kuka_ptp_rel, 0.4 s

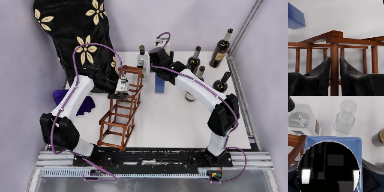R joints 40 106 99 -32 34 23, 430 -49 255, 85 0 -52, 1 -100 1, 60. L joints -14 87 79 -70 53 87, 261 123 224, -7 -81 -59, -97 20 -16, 12. Camera -160 12 968, 49 3 -87, 1 -100 -3

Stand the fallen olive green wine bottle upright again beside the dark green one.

R: PTP_REL {A1 -0.64, A2 -1.55, A3 -1.65, A4 0.43, A5 -1.42, A6 2.30}
R: GRIP(18.3)
L: GRIP(0.0)
